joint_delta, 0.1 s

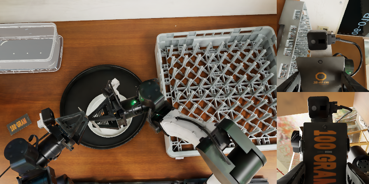R joints 40 100 48 53 -68 99, 201 131 243, -32 95 1, -13 -3 -99, 48. L joints 24 21 16 -7 66 -84, 208 165 241, 71 -70 -9, 12 -1 99, 49. Camera 23 -7 900, 37 1 -93, -3 -100 -2

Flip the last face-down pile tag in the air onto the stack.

R500500500500500500496 L500500500500500500499
